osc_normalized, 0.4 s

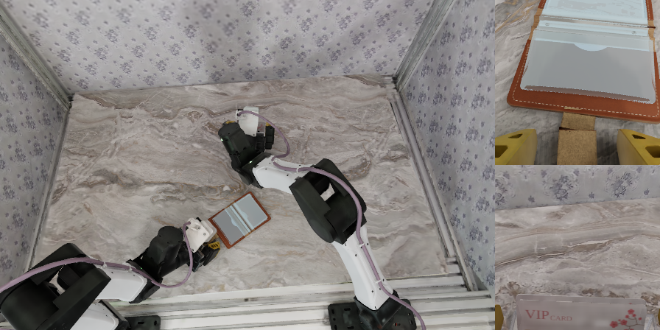R 533 -47 86, 91 -16 -39, -16 -99 3, 92. L 220 85 14, 51 -61 -61, -77 -64 0, 46. Camera -40 -20 913, 47 -1 -88, -6 -100 -2

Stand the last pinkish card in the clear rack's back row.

[-0.173, 0.028, 0.181, -0.002, 0.000, 0.000, -1.00, -0.034, 0.048, 0.182, -0.006, -0.003, 0.001, 0.01]
